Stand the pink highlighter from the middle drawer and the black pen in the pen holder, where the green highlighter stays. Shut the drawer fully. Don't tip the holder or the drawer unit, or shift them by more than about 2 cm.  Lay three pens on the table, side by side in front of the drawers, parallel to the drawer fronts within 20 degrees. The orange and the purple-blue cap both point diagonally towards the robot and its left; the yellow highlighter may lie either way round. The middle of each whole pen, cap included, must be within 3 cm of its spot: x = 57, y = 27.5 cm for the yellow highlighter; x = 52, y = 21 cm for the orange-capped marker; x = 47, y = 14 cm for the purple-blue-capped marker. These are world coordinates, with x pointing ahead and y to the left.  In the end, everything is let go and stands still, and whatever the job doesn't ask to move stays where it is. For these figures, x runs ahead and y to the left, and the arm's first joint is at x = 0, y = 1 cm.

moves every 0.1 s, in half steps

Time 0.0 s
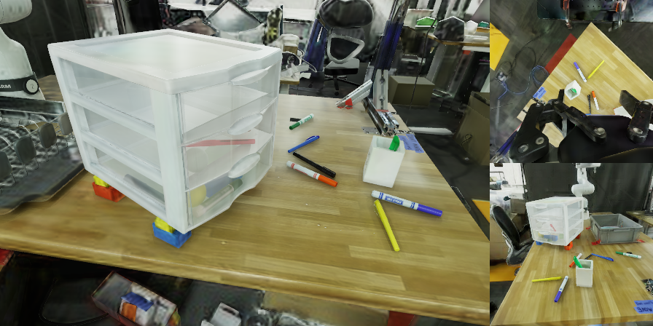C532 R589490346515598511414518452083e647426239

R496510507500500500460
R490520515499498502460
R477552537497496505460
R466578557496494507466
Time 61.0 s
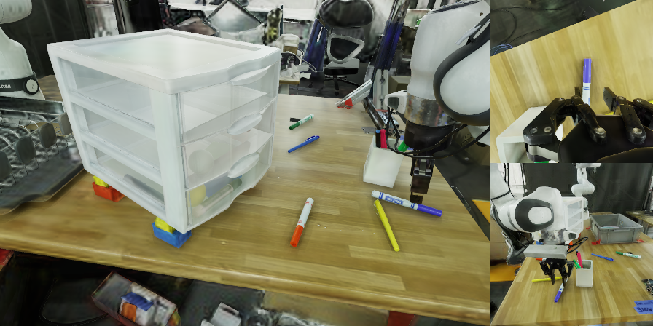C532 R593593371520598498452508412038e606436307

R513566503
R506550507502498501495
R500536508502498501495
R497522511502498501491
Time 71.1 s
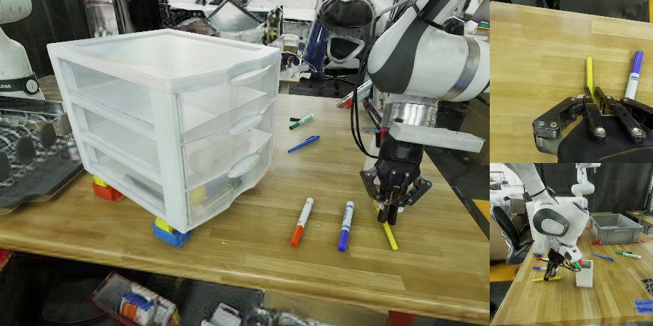C532 R572599357486588455401491511009e604444318

R484432531503508512492
R447422525505518528492
R412420513508526544492
R377436498511530555492
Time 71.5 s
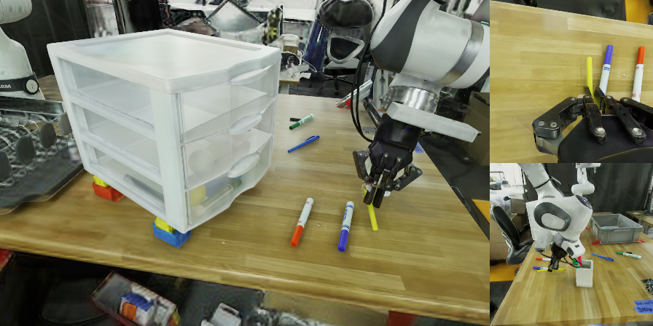C532 R563591363469586460405475521009e607442317

R363454485516534558492
R354476479516530552492
R349490476514524544492
R347502487511516532492
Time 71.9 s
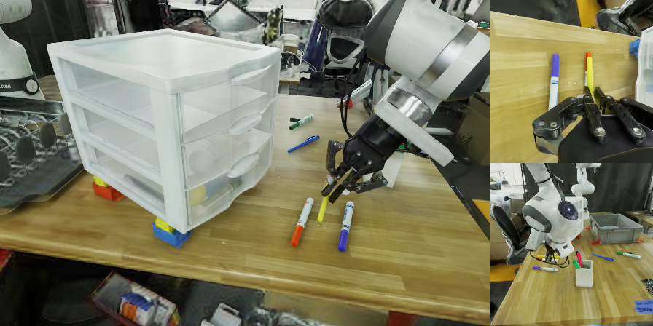C532 R539588361440576474421448533009e608442317

R347516502508512523492
R361530514506506513492
R374540523504504507492
R408542520
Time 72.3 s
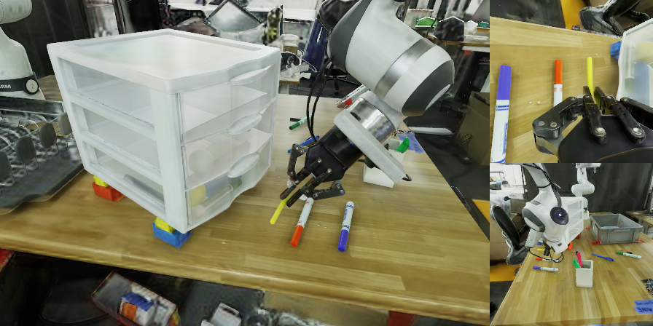C532 R520590361433571478427441534009e602447320

R436538515
R463528510
R480514510
R488504507
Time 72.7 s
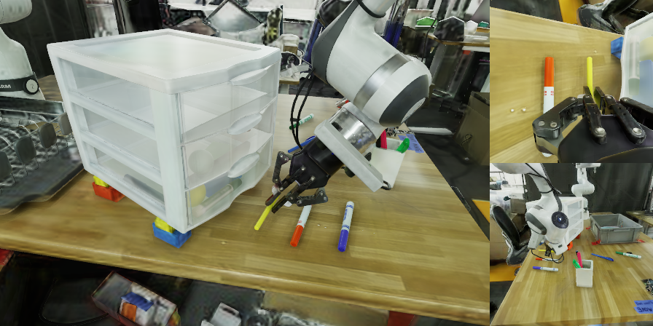C532 R515595362433571479427441535009e599452322

R489500505
R490498503
R492500502
R494500500
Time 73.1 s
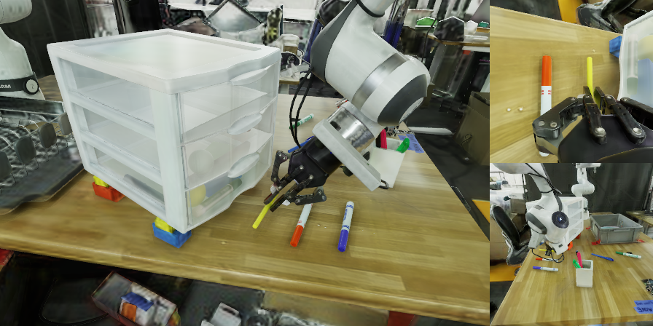C532 R514594362432571479427441535009e599453322

R496502499
hold
hold
R503502503
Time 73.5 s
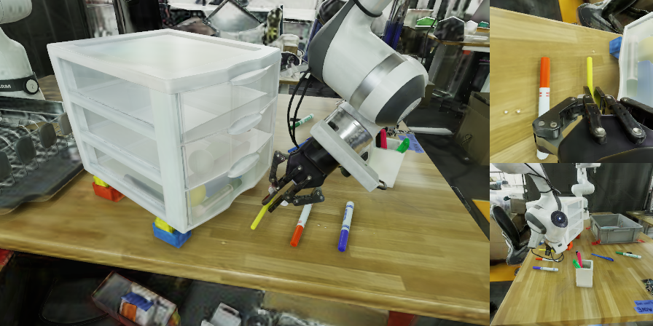C532 R513594362433571479427441534009e598453322

R503500503
hold
hold
hold
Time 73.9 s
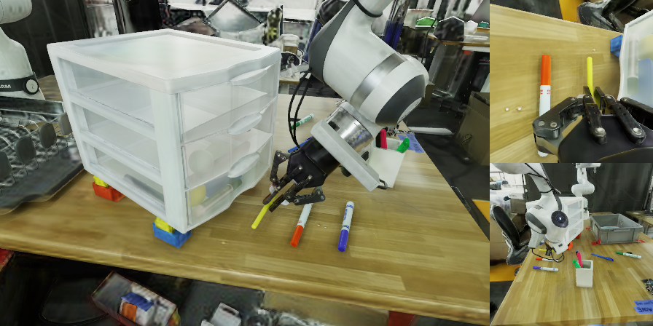C532 R514594362433571480427441534009e598453322

hold
R492506494
R487512489
R484516488
R484518488
R488512493502498499514
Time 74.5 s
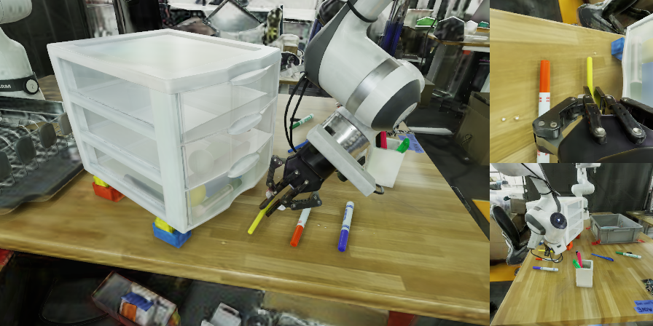C532 R512596360433571479427441535009e596454322

R493508498502498499511
R496500501502500499511
R499496502
R507490504
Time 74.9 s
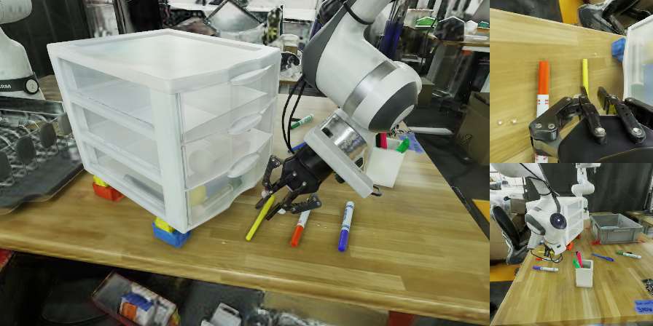C532 R511597360433571478427441535020e596455322

R514484507
R534462510
R552440515
R566406505500498500540
R572380489500498500540
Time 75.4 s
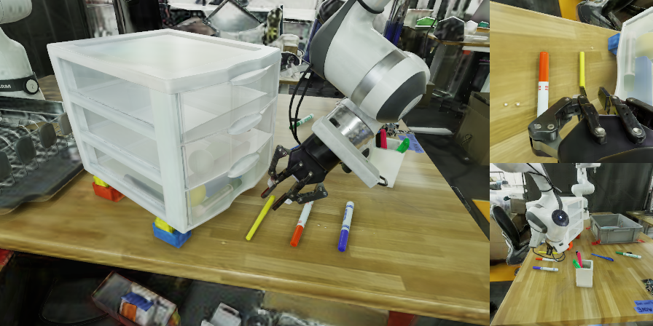C532 R515592365433571481427440534027e599451320

R567372472498498499537
R561372457496498499529
R552398453495496497521
R544424455495496497513
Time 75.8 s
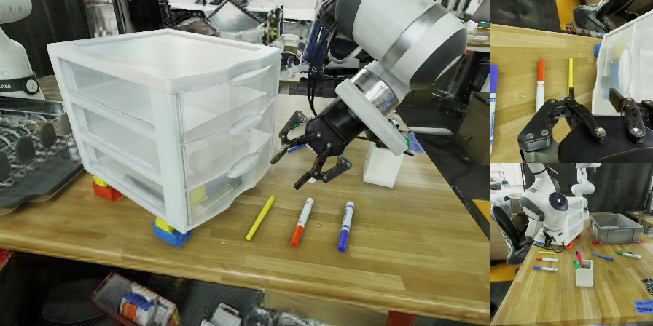C532 R520577364432571482428439533055e605441313

R538454463495498497505
R531474469493498498500
R526486474493498496500
R521488480493498498500
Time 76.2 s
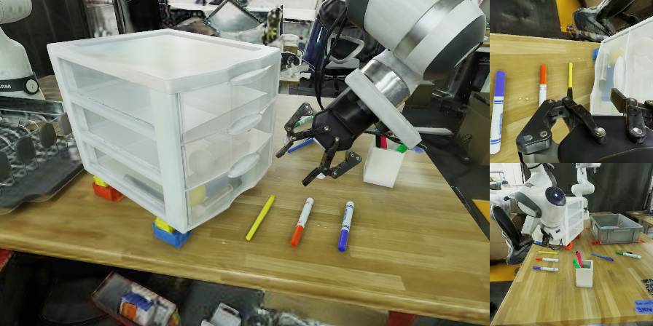C532 R522573361432571481428440533060e607437310

R520488482495498497500
R519486485
R517486487
R512488491
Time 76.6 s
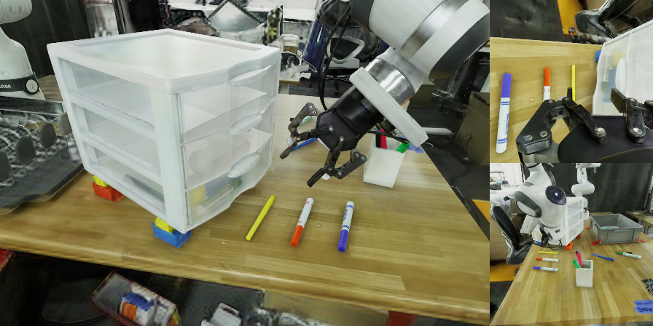C532 R524572360433571479427441534060e608436309

R507490494
R501496496
hold
R496504499
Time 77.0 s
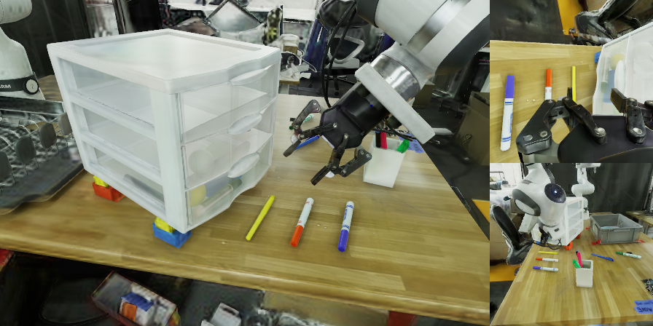C532 R525571359433571479427441534060e609435308

R496504501
R496504501
R497504503
R497504503
R497504505
R497504505
R497504505
R497504505
R497504505
R497504505
R497504505
R497504505
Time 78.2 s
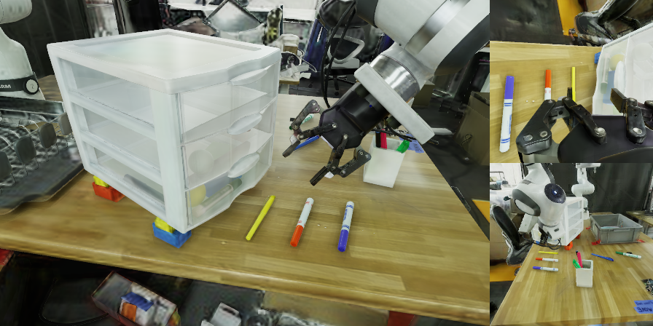C532 R524571359433571479427441534060e609435308

R499504502
hold
hold
hold
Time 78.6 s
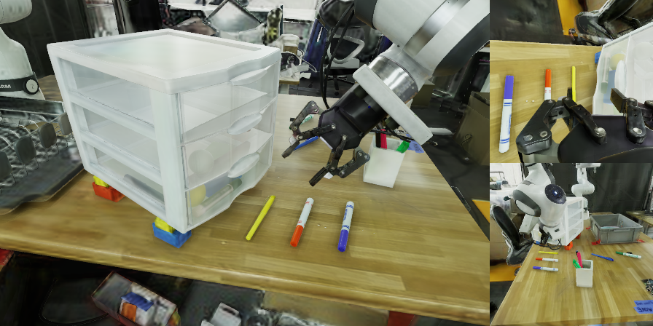C532 R524572359433571479427441534060e609435308

hold
hold
hold
hold
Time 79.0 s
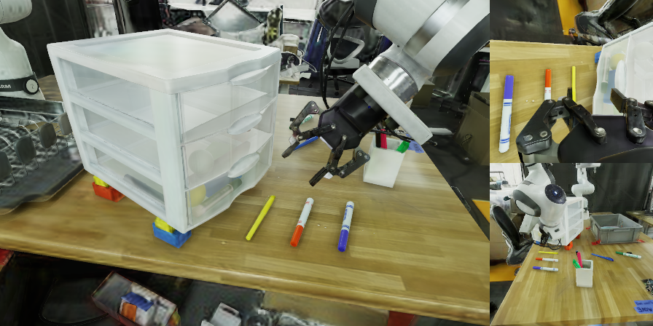C532 R524572359433571479427441534060e609435308

done
